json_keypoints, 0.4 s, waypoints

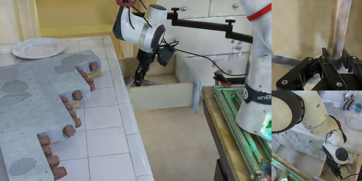R 353 -392 -138, 17 -11 -98, 40 92 -3, 31. Camera 449 866 569, -5 -86 -51, -100 6 0
{"arm": {"points": [331.8, -378.6, -20.6, 342.5, -415.7, -137.1, 363.0, -368.6, -138.9]}}

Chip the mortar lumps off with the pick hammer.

{"arm": {"points": [330.7, -380.8, -15.1, 346.3, -404.3, -132.1, 354.5, -385.8, -133.0]}}
